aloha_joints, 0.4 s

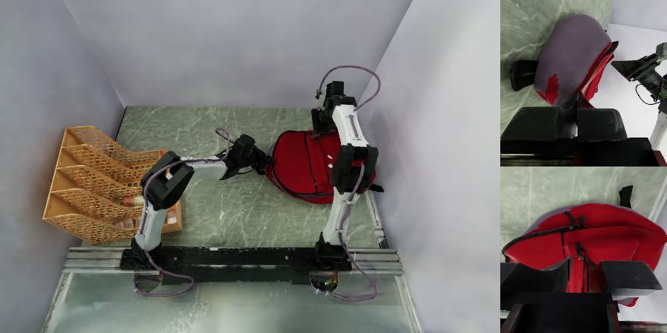R joints -3 122 114 -57 -4 -8, 480 -324 135, 42 5 -91, 10 -100 -1, 26. L joints -46 121 74 17 6 -88, 374 -136 99, 54 -69 -49, 33 -36 87, 0. Camera -185 -18 960, 52 -2 -85, 0 -100 3
[-0.796, 2.110, 1.300, 0.293, 0.108, -1.527, 0.00, -0.060, 2.133, 1.984, -0.992, -0.075, -0.139, 0.30]

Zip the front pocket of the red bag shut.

[-0.804, 2.153, 1.299, 0.272, 0.071, -1.511, 0.00, -0.050, 2.171, 1.971, -0.941, -0.065, -0.126, 0.30]
